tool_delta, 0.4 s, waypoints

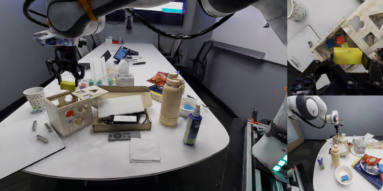R -306 238 557, -16 98 9, 98 15 13, 58. Camera 443, 2 45 89, 100 -5 0

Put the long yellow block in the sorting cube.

R498489506498503501460
